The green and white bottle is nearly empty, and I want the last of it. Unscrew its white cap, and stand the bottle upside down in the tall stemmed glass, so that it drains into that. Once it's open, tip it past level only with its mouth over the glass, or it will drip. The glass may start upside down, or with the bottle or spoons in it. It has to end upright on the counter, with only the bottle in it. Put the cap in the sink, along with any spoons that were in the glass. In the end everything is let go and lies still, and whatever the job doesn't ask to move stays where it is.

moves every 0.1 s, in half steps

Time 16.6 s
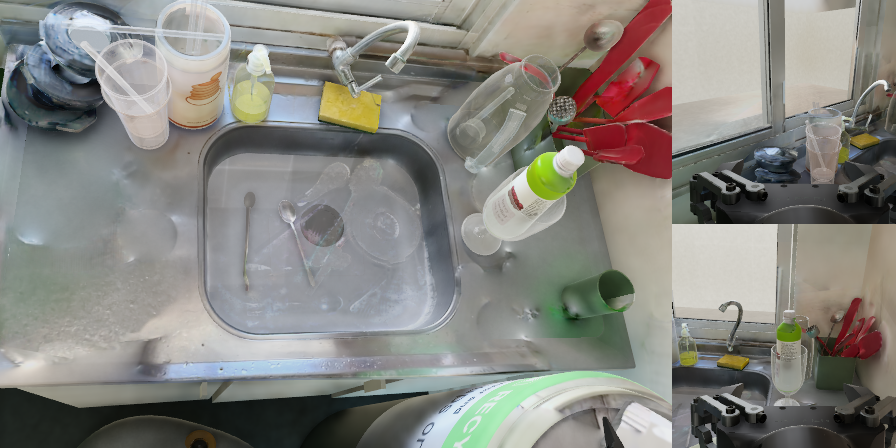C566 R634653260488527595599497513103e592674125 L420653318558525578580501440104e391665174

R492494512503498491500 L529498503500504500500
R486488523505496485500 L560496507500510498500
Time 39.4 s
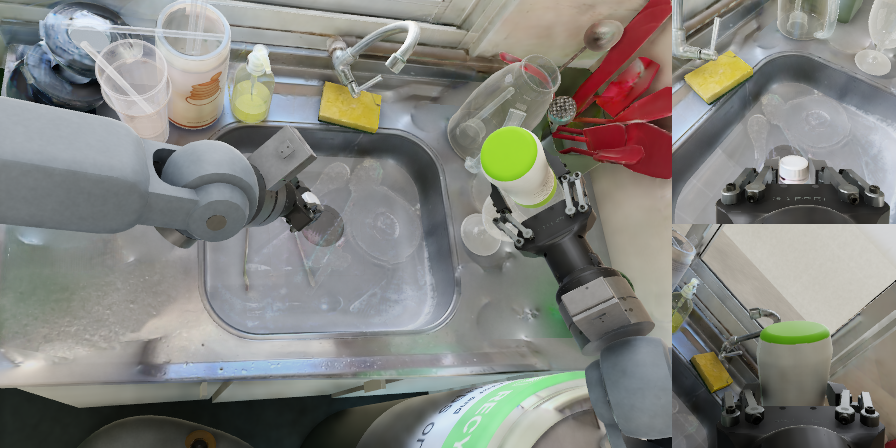C566 R600649332484532593568435534066e643641178 L547701332551580532559495419030e422613301

R540478519498514535490 L487564486499504508490
R538482518496514535490 L487566486499506508490e520500509
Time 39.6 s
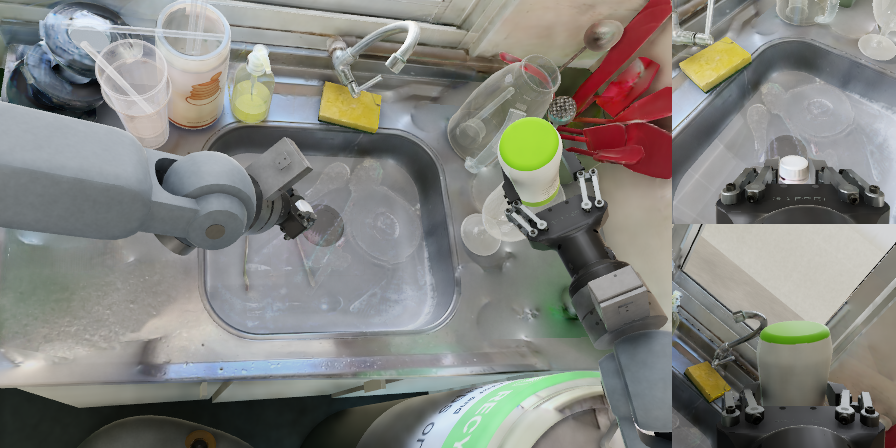C566 R604647334484531594578446531066e643641178 L546707331549581531558496418030e423614302

R539486515496514533490 L489566486497506509490e522498508
R543488515498514533490 L488562488499504506490
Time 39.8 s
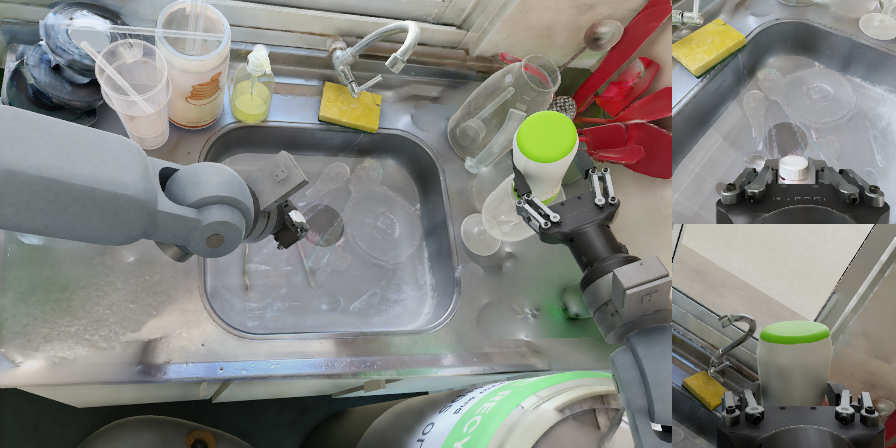C566 R607647335485531594584454529066e643641179 L545712330548583530556497417030e425614302

R545492512498514535490 L490560492499502504490
R545500512496512535490 L488566488497504507490
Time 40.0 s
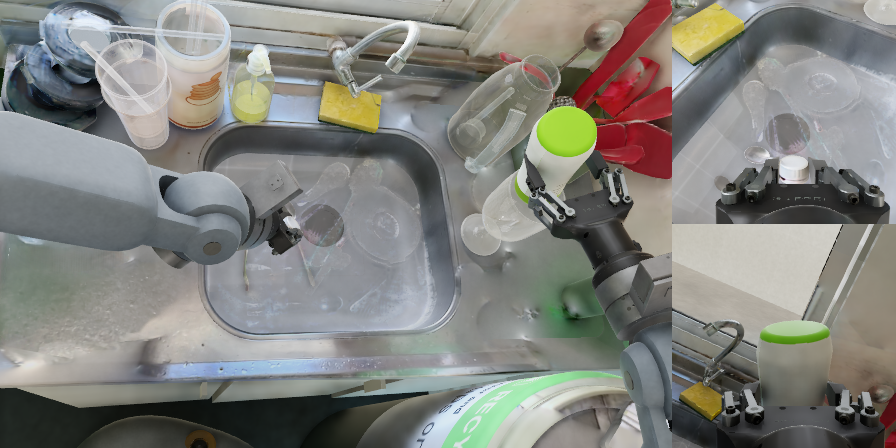C566 R612646337486530594592468524066e643641179 L544720329546584529556498417030e426616304

R547510512496512535490 L492564489499504506490
R551518511496514535490 L493562493
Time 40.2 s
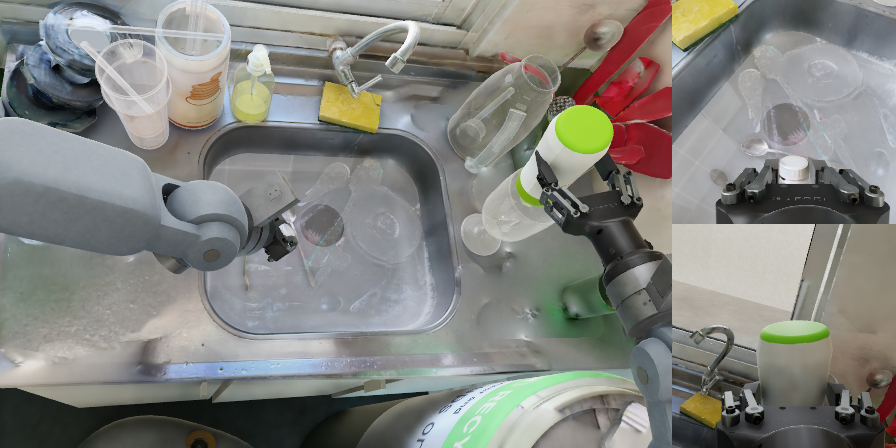C566 R616648338486530594596481520066e643641179 L543726328545584529555499416030e428619305

R546538508496512535490 L495562495499502504490
R546550506496512533490 L495562497e523524514
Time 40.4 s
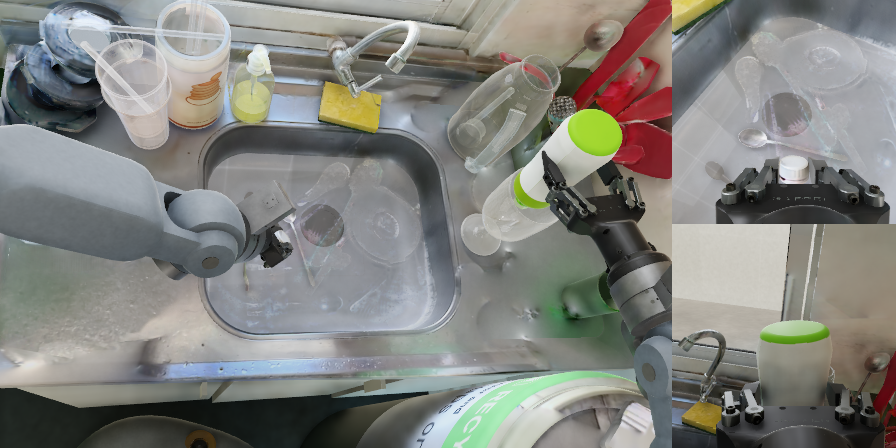C566 R621651339486530594598494516066e643641178 L542732327544585528554500416030e429621307

R533540504498508521490 L500538500
R516540501499504508490 L498536498
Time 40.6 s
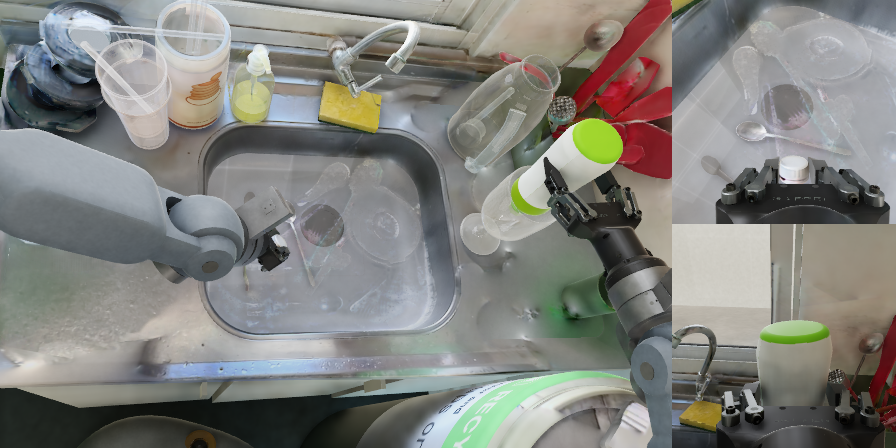C566 R624656340487530595599500514066e643641178 L542736327544585528554500416030e431623308

R506540499501502506490 L502536502
R503550495 L499542496
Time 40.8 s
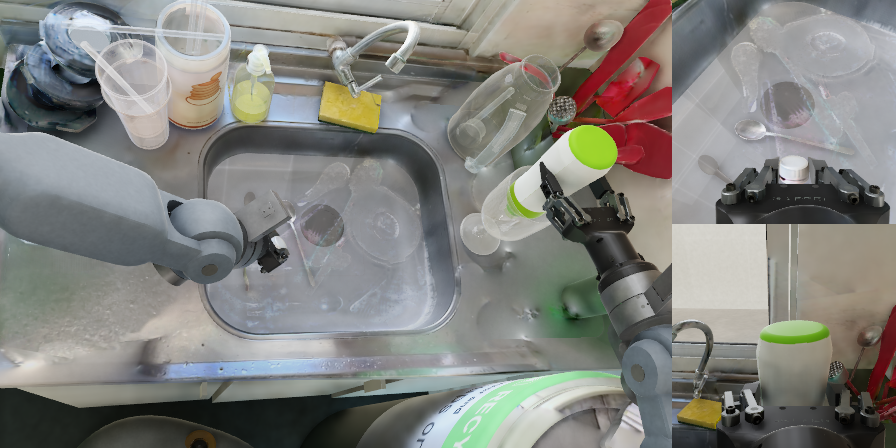C566 R625661339487530595599501513066e643641177 L542739327544585528554500416030e432625308

R500528498 L502524498
R498518498 L502518500
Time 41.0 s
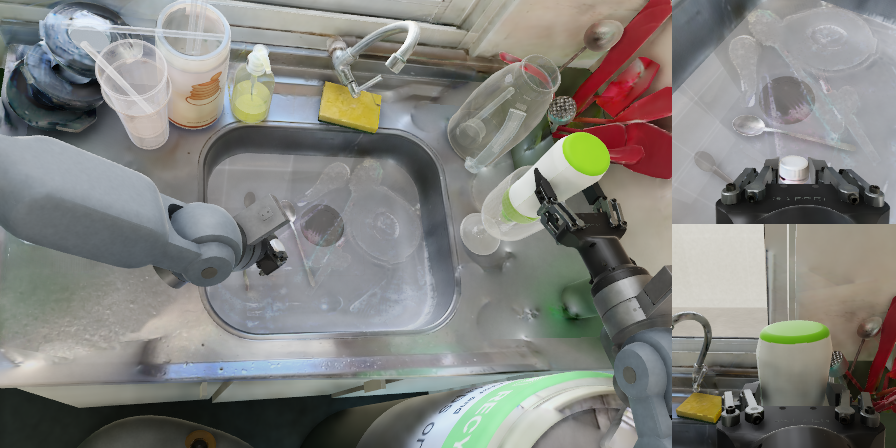C566 R625664339487530595599502513066e643641177 L542741327544585528554500416030e433626309

R498516498 L502518502
R497522496 L500522500
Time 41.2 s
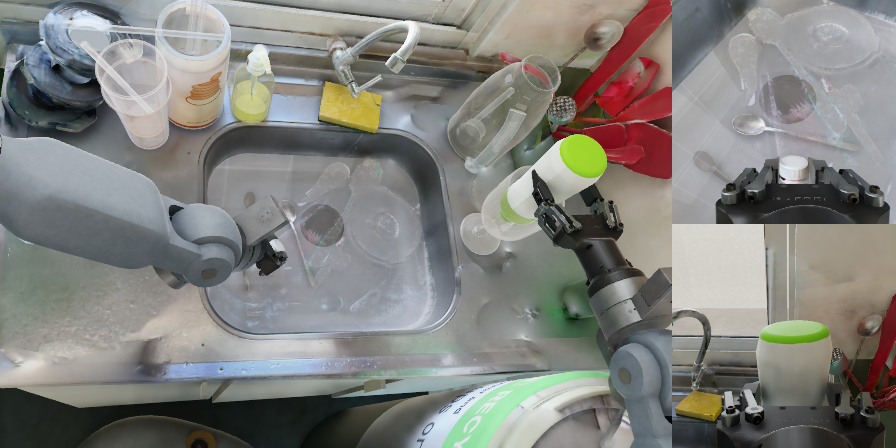C566 R625666339488530595599502512066e643641177 L542743327544585528554500416030e433627309

R497518496 L502518498
R496512499 L502514498
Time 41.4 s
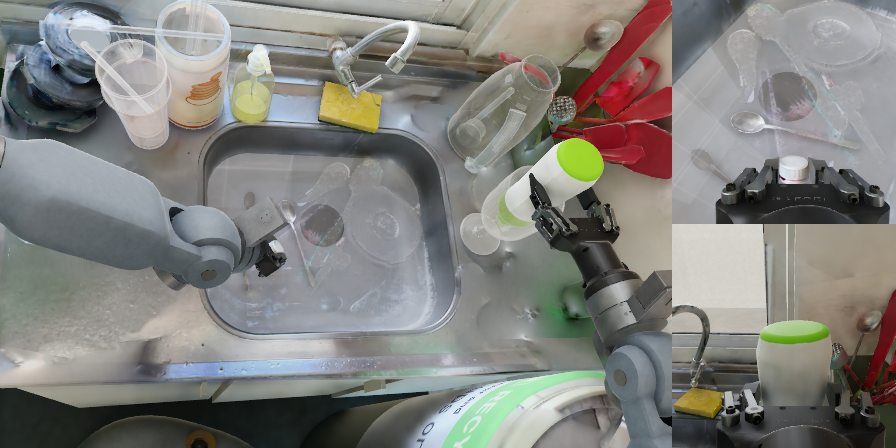C566 R625668339488530595599502512066e642641177 L542745327544585528554499416030e434628309

R496510499 L502512500
R496508499 L500510500
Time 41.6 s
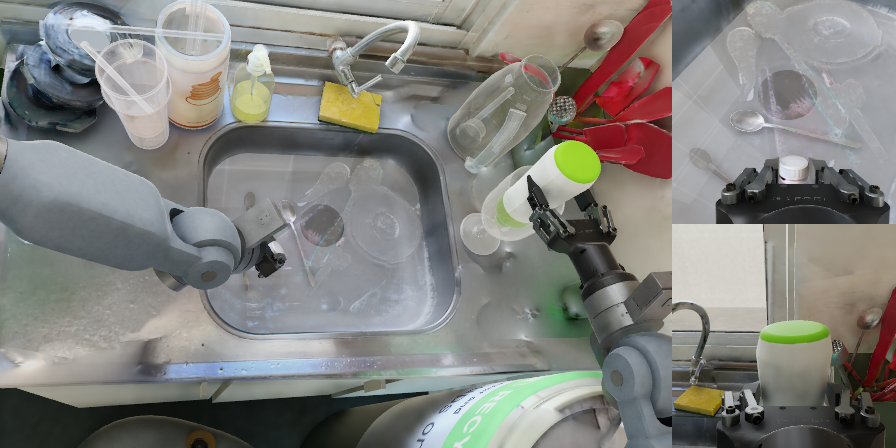C566 R625669339488530595599502512066e642641177 L542745327544585528554500416030e434628310

R496508499 L502510500
R496508499 L502510500
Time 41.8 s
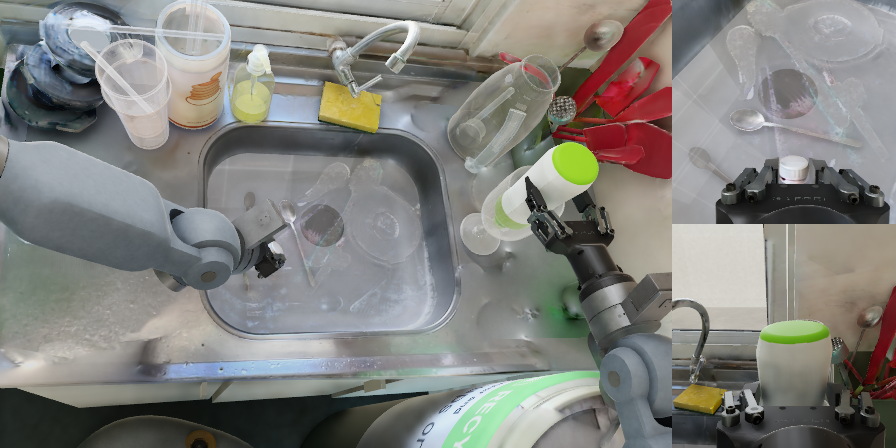C566 R625670339488530595599502512066e642641177 L542746327544585528554500416030e434629310

R494506499 L502510500
R496504499 L502506500
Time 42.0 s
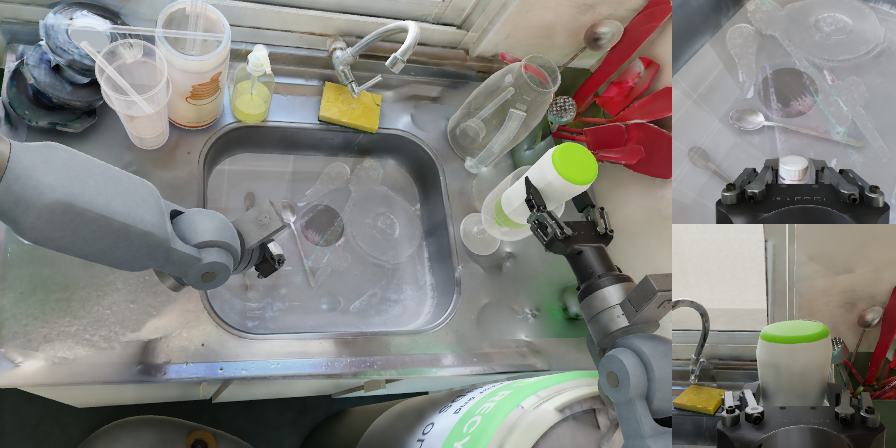C566 R625670339488529595599502512066e642641177 L542747327544585528554500416030e434629310

R496502499 L502504498
R496502499
R496502499
R496502499
R496502499
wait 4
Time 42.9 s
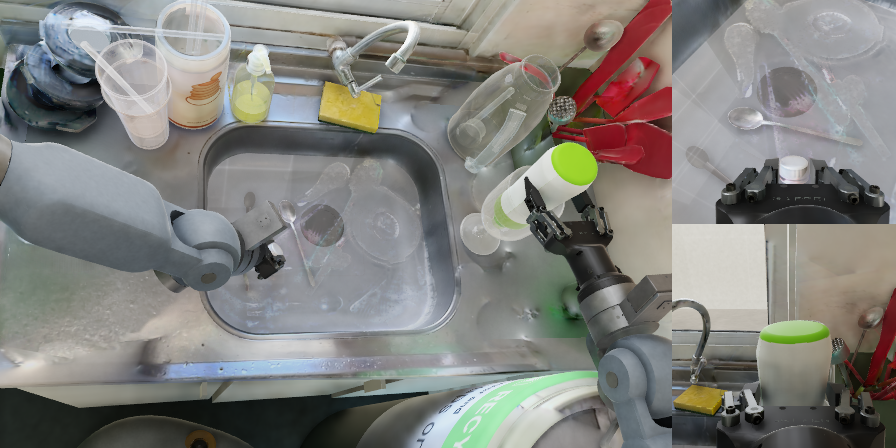C566 R625670339487529595599502513066e642641177 L542747327544585528554500416030e434630310

R498502500500500500539 L500500500500500500525
R498502500500500500539 L500500500500500500525
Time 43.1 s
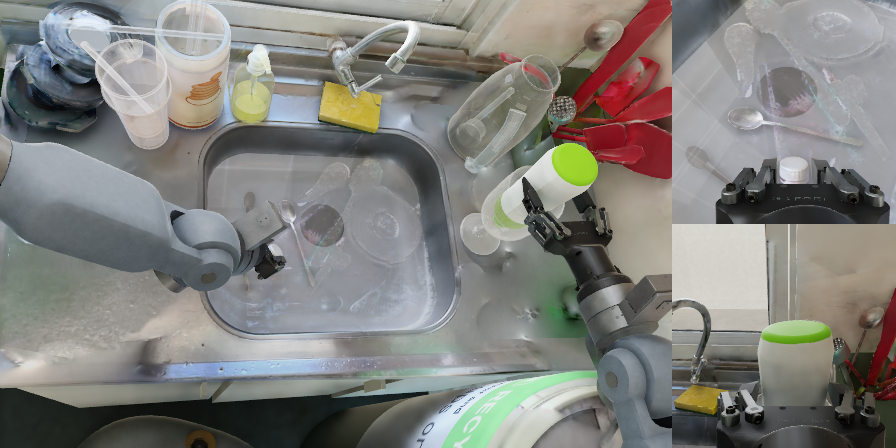C566 R625670339487529595599502513082e642641177 L542747327544585528554500416041e434630310

R500500500500500500531 L500500500500500500519
R502498500500500500512 L500500500500500500505
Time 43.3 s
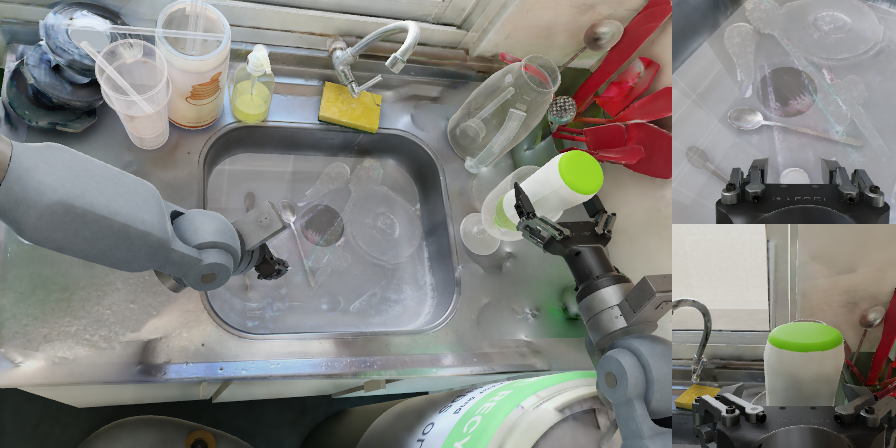C566 R625670339487529595599502513102e642641177 L542747327544585528554500416053e434630310

hold
hold
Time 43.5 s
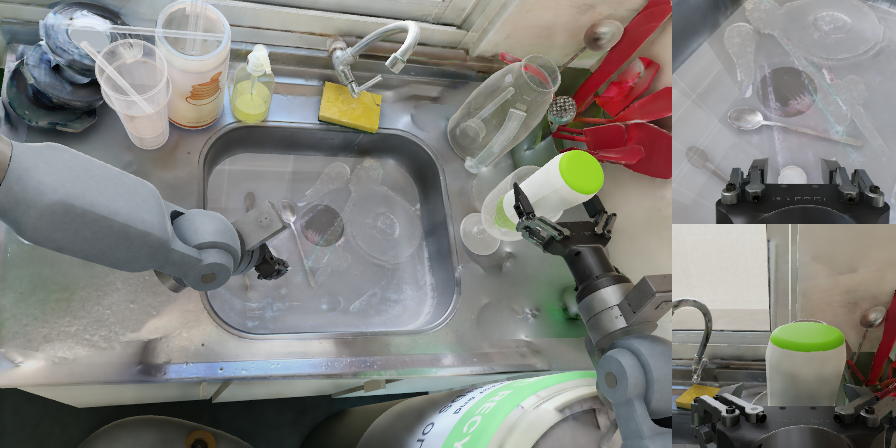C566 R624670339487529595599502513103e642641177 L542747327544585528554500416053e434630310

hold
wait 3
R502498489 L500470500
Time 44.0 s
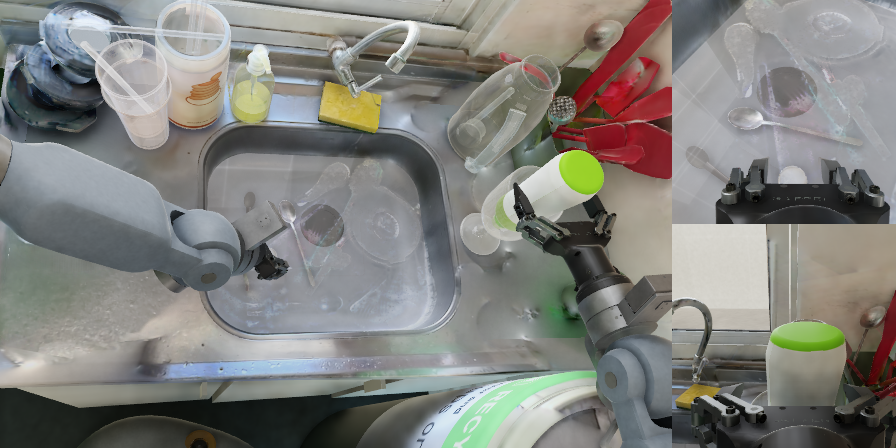C566 R625671338487529595599502513103e642641176 L542747327544586528554500416053e434629310

R504496477 L500440500
R500496480 L502442502
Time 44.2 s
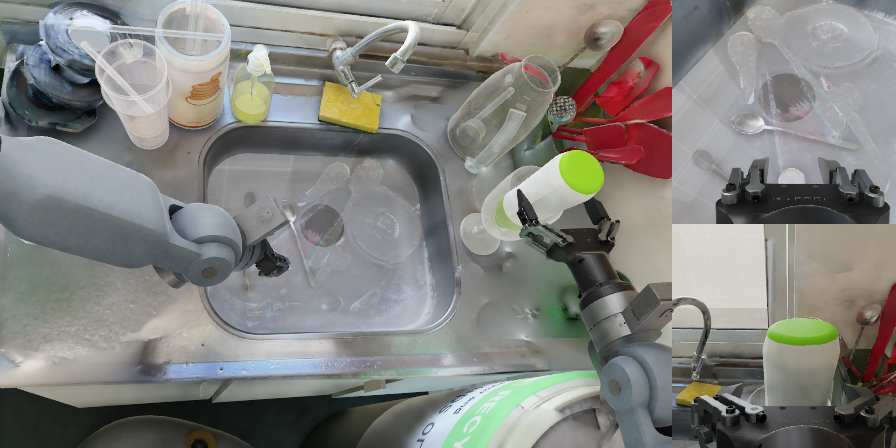C566 R626671336488530595599502512103e642641174 L542741327544585528554499416053e433626309

R499490470 L498442498
R500484455 L491436494
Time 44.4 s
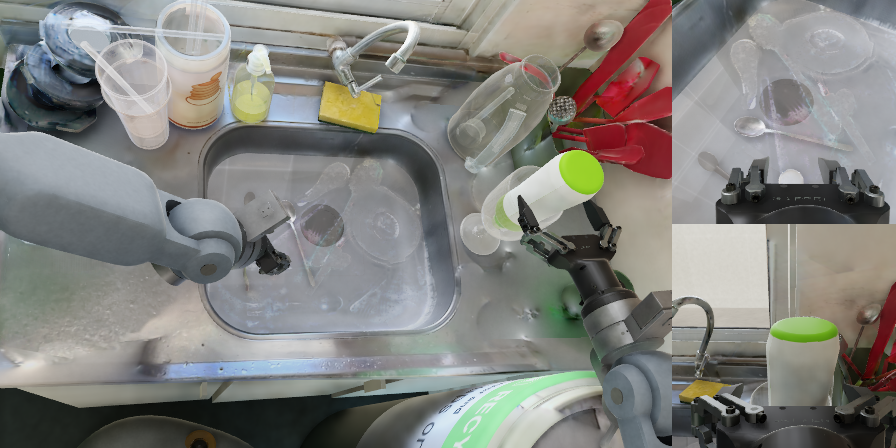C566 R626670332487530595599502513103e641641171 L541736327544586527554499416053e431623307

R505484460 L498440498
R502470453 L495438497
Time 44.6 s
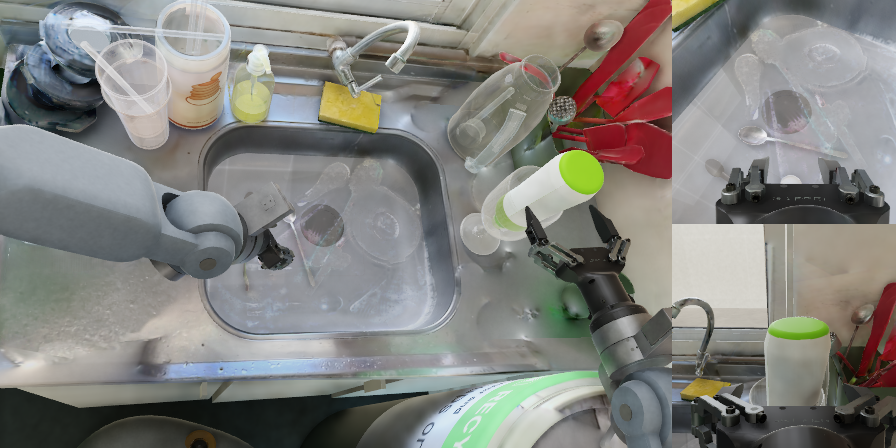C566 R627668328487530595599502513103e638642165 L541730326544586527554499416053e428619306

R502454435 L486430492
R508432432 L489420494
